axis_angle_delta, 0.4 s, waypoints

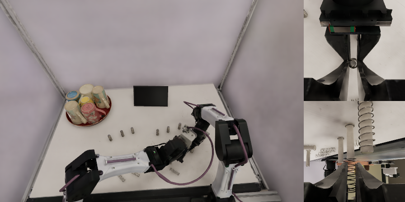R 236 -211 71, -34 38 -86, -76 -65 1, 14. L 227 -199 111, 54 -65 -53, -76 -65 2, 15. Camera -105 -46 859, 66 -1 -75, -5 -100 -3

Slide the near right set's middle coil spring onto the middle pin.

right position: 0.1 -0.1 -0.2; rotation: -0.62 -0.63 0.47 1.0; gripper: 0.0
left position: 0.2 0.2 -0.3; rotation: 0.51 -0.02 0.86 0.7; gripper: 1.3
